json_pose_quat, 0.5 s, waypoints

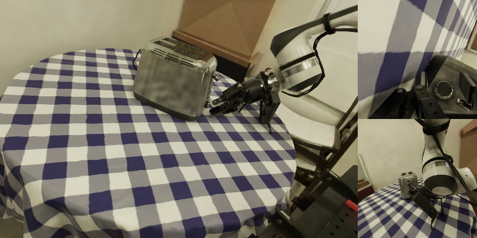R 557 -128 45, 23 86 -46, -17 50 85, 46. Camera 182 413 397, 57 -61 -55, -60 -77 23
{"arm": {"position": [0.557, -0.128, 0.045], "rotation": [0.146, -0.017, 0.853, 0.501], "gripper": 0.046}}

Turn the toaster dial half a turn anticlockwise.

{"arm": {"position": [0.564, -0.126, 0.049], "rotation": [0.142, -0.014, 0.848, 0.510]}}
